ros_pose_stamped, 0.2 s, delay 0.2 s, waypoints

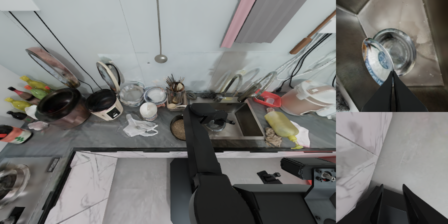R 133 -551 -321, 12 -34 -93, -94 -34 0, 43. L 566 -121 -17, 25 -26 -93, -87 37 -34, 2. Base. Camera 215 315 756, 50 1 -87, 0 -100 -1
right_pose: {position: {x: 0.1331, y: -0.5514, z: -0.3206}, orientation: {x: 0.804, y: -0.565, z: 0.153, w: 0.107}}
right_gripper: {position: 0.0435}
left_pose: {position: {x: 0.5664, y: -0.1207, z: -0.0172}, orientation: {x: -0.530, y: 0.828, z: -0.180, w: 0.036}}
left_gripper: {position: 0.0025}
base: {forward: 0.0000, left: 0.0000, turn_left: 0.000}

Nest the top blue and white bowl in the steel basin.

right_pose: {position: {x: 0.1330, y: -0.5507, z: -0.3210}, orientation: {x: 0.804, y: -0.565, z: 0.152, w: 0.107}}
right_gripper: {position: 0.0436}
left_pose: {position: {x: 0.5749, y: -0.1198, z: -0.0630}, orientation: {x: -0.532, y: 0.828, z: -0.175, w: 0.040}}
left_gripper: {position: 0.0005}
base: {forward: 0.0000, left: 0.0000, turn_left: 0.001}
